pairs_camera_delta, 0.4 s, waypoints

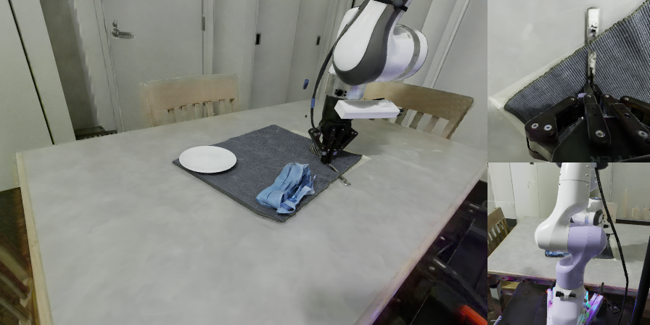R 220 -10 676, -7 88 48, -97 5 -24, 7. Camera 314, 7 -88 -48

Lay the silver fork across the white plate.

position x=+0 y=-9 z=-8 rotation rx=-0.2 ry=-0.1 rz=-0.2 grip=-7
